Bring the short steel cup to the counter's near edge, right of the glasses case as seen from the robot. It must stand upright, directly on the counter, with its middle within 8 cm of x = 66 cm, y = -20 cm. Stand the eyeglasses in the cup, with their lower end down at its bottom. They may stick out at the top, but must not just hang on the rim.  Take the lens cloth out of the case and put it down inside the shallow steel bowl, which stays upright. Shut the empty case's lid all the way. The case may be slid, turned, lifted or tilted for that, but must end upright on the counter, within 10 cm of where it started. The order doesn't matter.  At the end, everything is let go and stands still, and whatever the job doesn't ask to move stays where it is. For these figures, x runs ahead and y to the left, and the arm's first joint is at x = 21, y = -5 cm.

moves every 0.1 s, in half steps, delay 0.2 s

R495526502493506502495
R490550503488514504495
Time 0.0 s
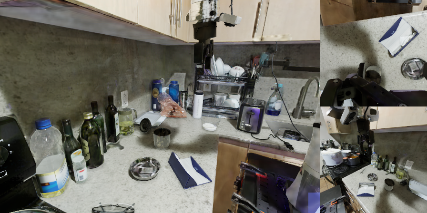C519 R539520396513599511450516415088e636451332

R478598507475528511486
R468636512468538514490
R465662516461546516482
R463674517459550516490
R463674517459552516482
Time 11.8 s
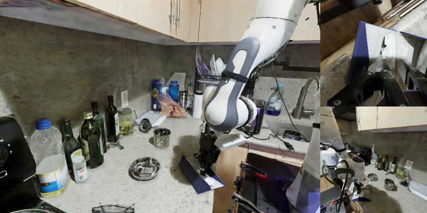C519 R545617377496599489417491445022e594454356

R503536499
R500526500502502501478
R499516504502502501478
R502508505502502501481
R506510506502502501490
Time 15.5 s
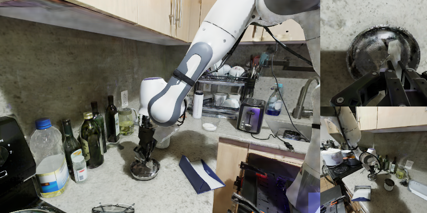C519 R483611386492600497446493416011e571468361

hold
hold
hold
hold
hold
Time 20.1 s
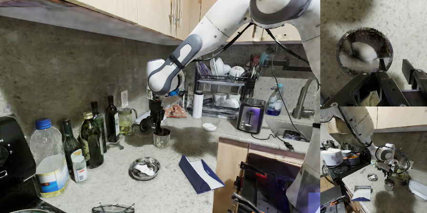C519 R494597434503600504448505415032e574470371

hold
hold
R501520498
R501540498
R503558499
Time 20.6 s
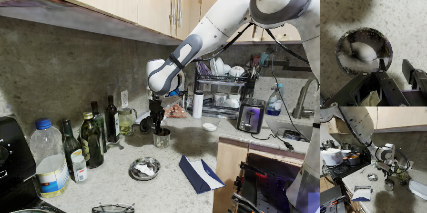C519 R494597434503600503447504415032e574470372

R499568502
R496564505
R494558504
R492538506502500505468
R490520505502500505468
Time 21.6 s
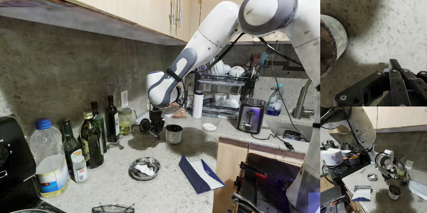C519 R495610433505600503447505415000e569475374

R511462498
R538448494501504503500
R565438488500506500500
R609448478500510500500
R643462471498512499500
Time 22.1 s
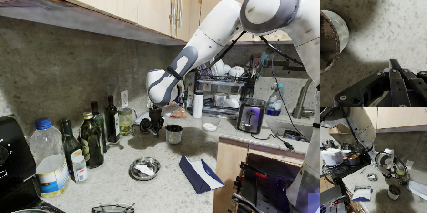C519 R495607435503600504447505416000e571473374

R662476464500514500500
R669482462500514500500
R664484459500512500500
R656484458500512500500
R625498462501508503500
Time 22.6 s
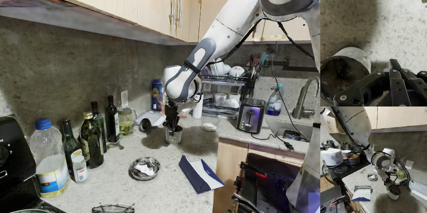C519 R517604433504600503440505420000e582464370

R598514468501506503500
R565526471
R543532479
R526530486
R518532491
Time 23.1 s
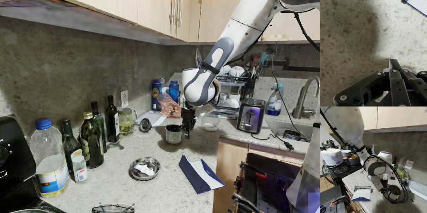C519 R535607429504600503435505424000e590459368

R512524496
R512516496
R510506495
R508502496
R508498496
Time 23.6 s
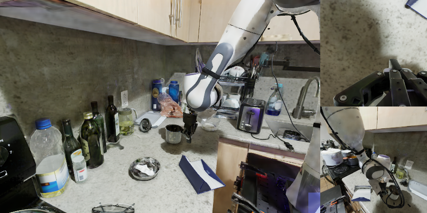C519 R537611428504600504435506424000e588460369

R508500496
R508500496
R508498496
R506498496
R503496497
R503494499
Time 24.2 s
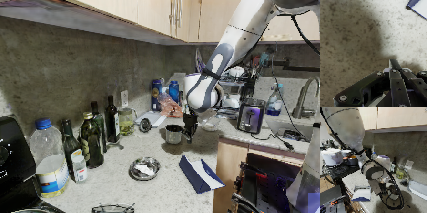C519 R537612428504600504435505424000e588461369

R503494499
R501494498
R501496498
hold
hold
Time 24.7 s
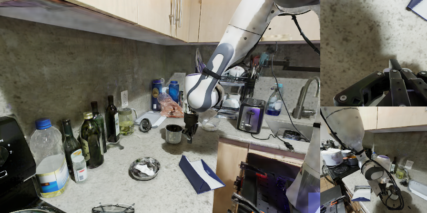C519 R538611428503600504436505424000e588460369

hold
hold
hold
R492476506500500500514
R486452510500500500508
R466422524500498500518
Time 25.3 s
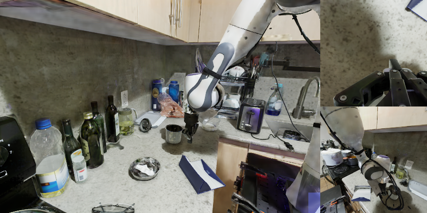C519 R538611428503600504436505424002e589460369

R452402536499496497509
R426418555499490497515
R411444569499486496507
R402480577500482494511
R395510580498480493506
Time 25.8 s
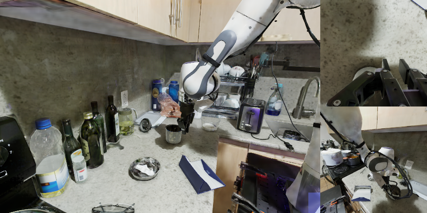C519 R530597433501600504437504422025e592458366

R405528569496484492506
R419534559496488492500
R446532541496492494500
R468526527496496494500
R482518515495498496500
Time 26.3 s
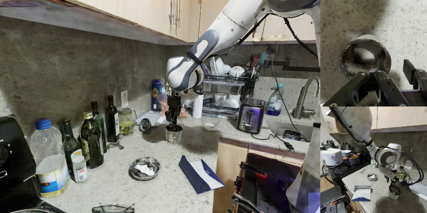C519 R515594444501600506446505416035e585463371

R488514511
R489510507
R492512506
R492512506
R494510504
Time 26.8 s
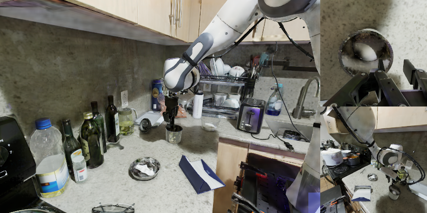C519 R513596446502600505447505415035e582465373

R497506503
R497502501
hold
hold
hold
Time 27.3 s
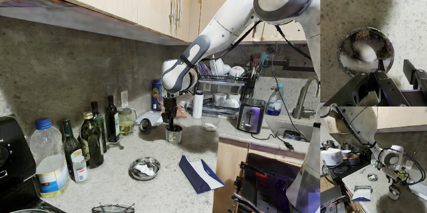C519 R512597447503600503447504415035e580467375

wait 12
R503500497
R503500497
R503500497
hold
hold
hold
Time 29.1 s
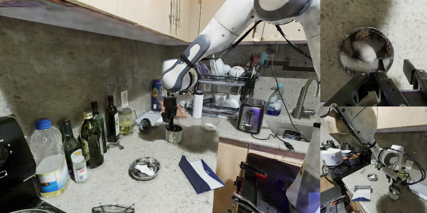C519 R512597447503600503447504415035e581467374

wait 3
R498522499
R498542495
R495558496
R491572501
R487574506
R488570511
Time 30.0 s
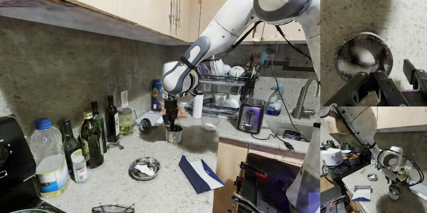C519 R514600445504600502447504415035e580467375

R485552512503500503465
R485534512503500503465
R485520514503500503468
R485512514503500503479
R485512514503500503489
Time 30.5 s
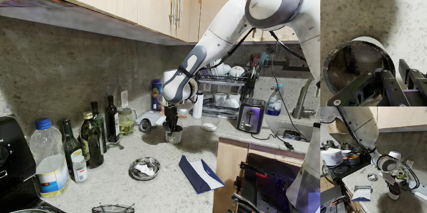C519 R514609444504600502447504415016e577471377

R485512514503500503491
R485512512503500503492
R488512511502500501492
R497492503
R505472498
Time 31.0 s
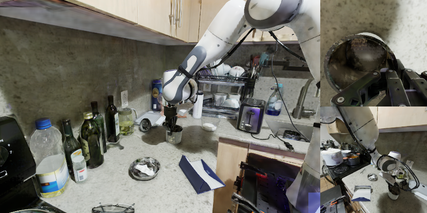C519 R513609445503600504447505415009e576471377

R530460479500504500491
R552448465500508500491
R586452440500514500491
R611458424500518500491
R621466412501520498491
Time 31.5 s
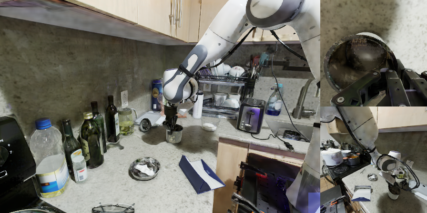C519 R514607444503600503446504416009e578469376

R624472409503520499491
R604486419503516499491
R585500432504510499491
R558510452504506499491
R540518469
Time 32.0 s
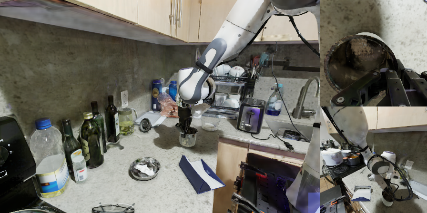C519 R532606433503600502437504422009e587461370

R525518481
R517520489
R513516492
R514516490
R514516490
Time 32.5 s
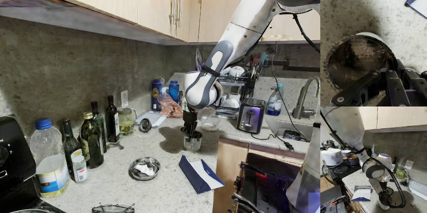C519 R536609429502600503436504423009e589460369

R514516490
R516516491
R514516490
R514516490
R516516491
R516516491501502498527
R516516491501502498527
R516516491501502498526
R513510492501502498516
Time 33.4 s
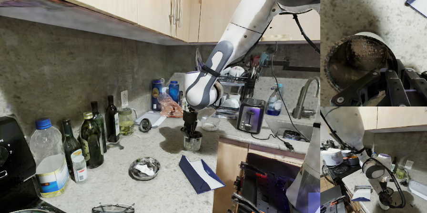C519 R536610429502600503436504423015e589460369

R508502494501502498507
R503494497
R503466499
R501442498
R504406495
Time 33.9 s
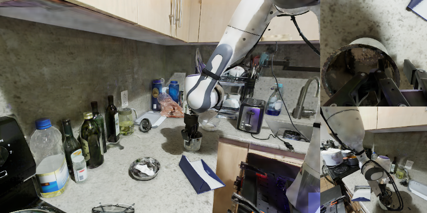C519 R538612428503600503435505424036e588460369

R508380490
R518392466489504502500
R529414446481506506500
R545456405468512514511
R557488376457514521511
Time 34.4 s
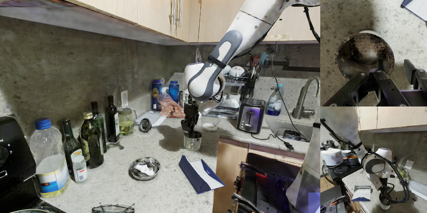C519 R537598428502600503434504425036e596455364

R565510357449516527517
R570520351445516530509
R568526350442518533518
R561530352441518537511
R555536356440520539519
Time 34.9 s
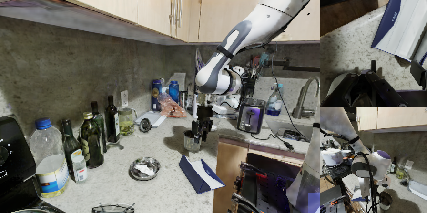C519 R547600406488596476426475437058e605452359

R549540362442522541510
R540540383447520537515
R532540401455518533506
R517530432466514526508
R507522454473510523500
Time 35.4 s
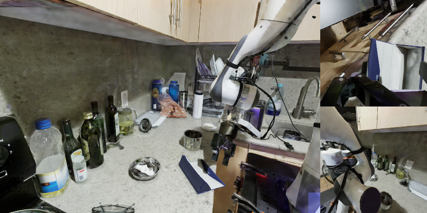C519 R560609379464577447427441464082e605453363

R494510479486506516500
R486502497493504515500
R478494507498502512500
R477490513498502512500
R476490515499502510500
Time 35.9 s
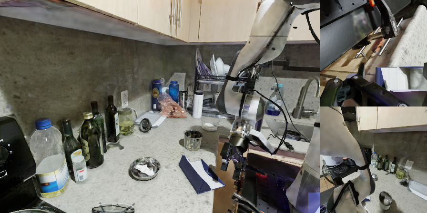C519 R564614369457567439430433476087e598457371

R478490514499502510500
R483494511499502508500
R491496508
R495500502
hold
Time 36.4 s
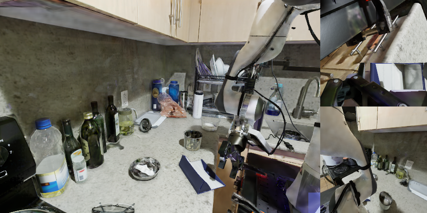C519 R562612371454564439432430477087e598457371

hold
hold
hold
hold
R489516494
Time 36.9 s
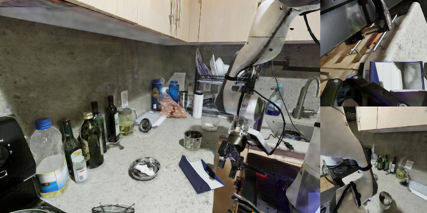C519 R561612371453564439433429478087e597458372

R478534490
R468550487
R465562484
R463552485
R463540485501496496500
R470514490
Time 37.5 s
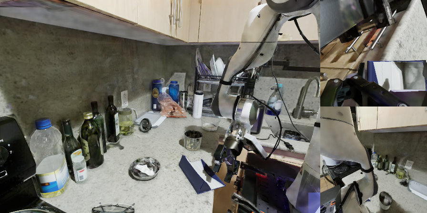C519 R556617369451563440434428479087e592461375

R477492492
R484472497504498495500
R484458497504502493500
R478450497511504485500
R475444494516506478500
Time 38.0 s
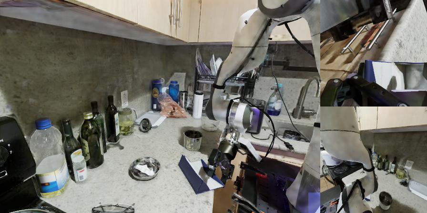C519 R551619367452562438434428478087e587463375

R467448493528510467500
R458452492536514457500
R453462497546516452500
R451470502550518452500
R460484512554518453485
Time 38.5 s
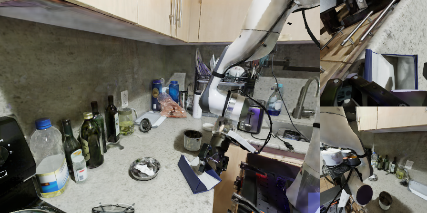C519 R543614369461576449423442473087e593457364

R471496522554516453485
R485504526549514462476
R490508528544512471486
R499508523532508481469
R507508517521506488479
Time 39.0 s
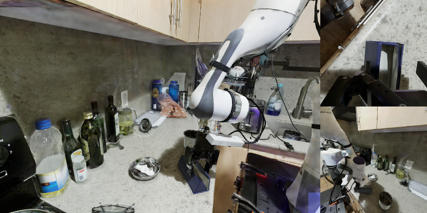C519 R534612370484596478408477467068e594454352

R509504516513504494463
R511502517511504498471
R508498513509502499481
R508498509509502499491
R508498507507500498500
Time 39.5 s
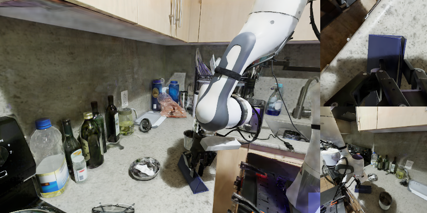C519 R534614372490599488406487468029e592454351

R508498507506500500500
R508498507506500500500
R508498507
R508498507
R508498507
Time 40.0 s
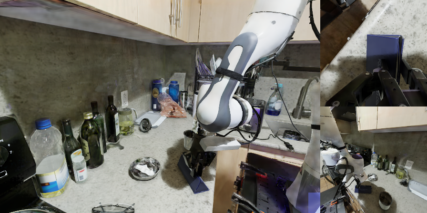C519 R534614372490599489406487468026e592454351

R508500507504500499514
R508500507504500499510
R508472507504500499519
R507444504504500501509
R494418494503494503518
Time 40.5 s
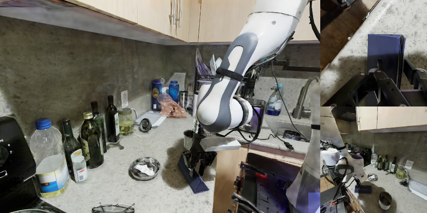C519 R534614373491599489406488468038e593454351

R484398480499490504510
R452414460498470506508
R426438450500454506500
R394466439500436506500
R370486430502422505500
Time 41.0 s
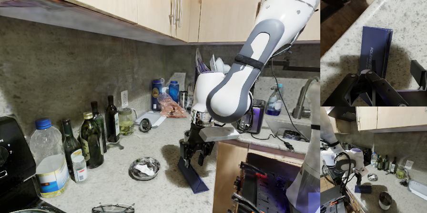C519 R530603373490599492410488459056e602451350

R352498431503414503500
R344508432503412503500
R346522437504416501500
R349532440504420501500
R359546443504426499500
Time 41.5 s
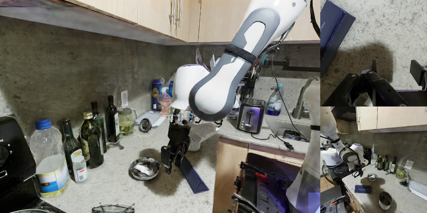C519 R507598360489599490440485421056e594453347

R364554445503432499500
R372560448502440501500
R377564452500444500500
R399554461500454500500
R417544470501464498500
